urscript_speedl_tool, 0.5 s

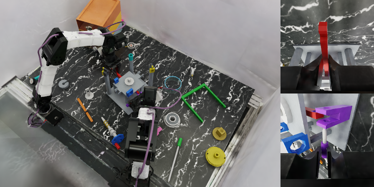R -36 1034 584, -29 68 67, 49 71 -51, 15. L -125 1038 773, 1 100 0, 73 -1 69, 10. Camera 1105, 1 85 53, 100 -1 0

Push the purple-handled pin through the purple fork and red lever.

speedl(in_tool([0.000, 0.000, 0.000, 0.00, 0.00, 0.00]), a=5) # right
rq_move(255) # right
speedl(in_tool([-0.014, 0.000, 0.000, 0.00, 0.00, 0.00]), a=5) # left
rq_move(255) # left
